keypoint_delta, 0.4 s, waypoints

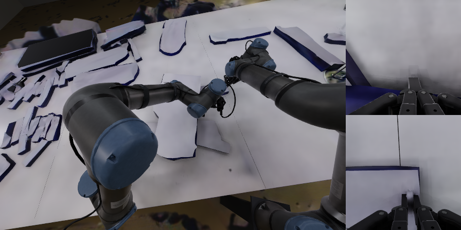R 316 714 612, -30 95 -3, 95 30 10, 10. L 105 723 414, -15 97 17, -13 15 -98, 0. Camera 747, -9 87 48, 99 10 0

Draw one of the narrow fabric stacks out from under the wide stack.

R515500502510503501492497499 L500500500501499504499501496
